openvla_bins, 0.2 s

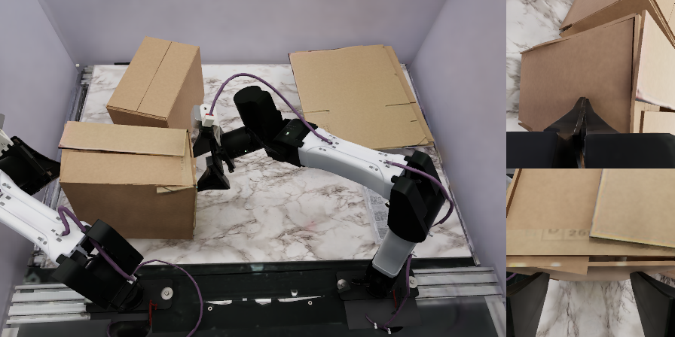R -125 0 801, -94 32 13, -19 -80 57, 88. L -401 -3 757, 18 -40 90, 79 -48 -37, 0. Camera 933, 4 -50 -86

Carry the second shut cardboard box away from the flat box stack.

128 133 136 129 128 127 255 128 133 137 128 128 130 0
